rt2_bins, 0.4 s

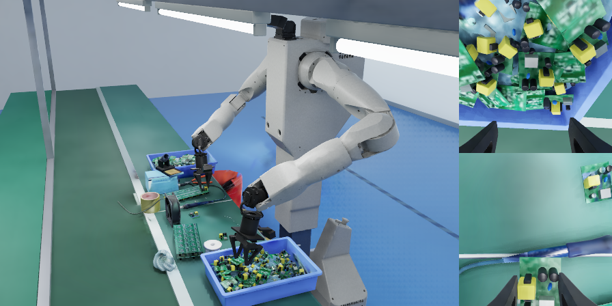R 422 -135 96, 0 33 -94, 100 -1 0, 32. L 498 546 138, 26 11 -96, -21 98 6, 57. Camera 960 1699 960, -32 -88 -34, -94 34 0

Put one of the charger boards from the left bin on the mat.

0 134 202 110 133 127 157 255 130 137 120 131 126 119 90
